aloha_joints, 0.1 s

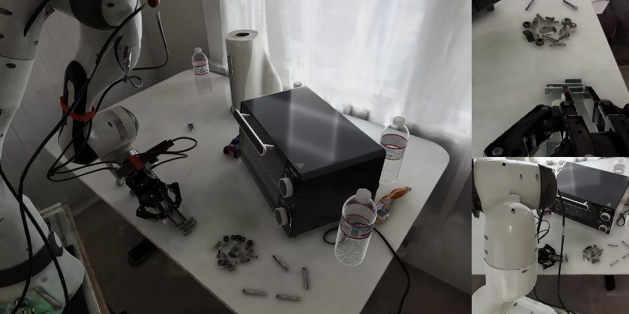R joints -1 37 37 -149 -80 98 6, 294 25 23, 26 -83 -49, -95 -30 0, 21. Camera 190 -541 647, 35 70 -62, 86 -51 -9
[-0.022, 0.643, 0.651, -2.598, -1.388, 1.718, 0.103, 0.24]

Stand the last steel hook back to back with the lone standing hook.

[-0.036, 0.649, 0.630, -2.603, -1.415, 1.734, 0.106, 0.00]
